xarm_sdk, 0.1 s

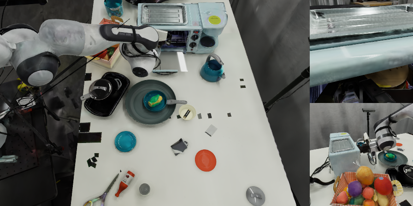R 867 289 135, 62 76 -19, 77 -63 0, 64. Camera 519 -478 935, 17 42 -89, 93 -37 1
arm.set_servo_cartesian([867.4, 288.7, 134.6, -178.9, -79.0, 49.6])
arm.set_gripper_position(622)

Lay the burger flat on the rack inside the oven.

arm.set_servo_cartesian([867.3, 288.7, 136.6, -178.9, -79.0, 49.5])
arm.set_gripper_position(819)
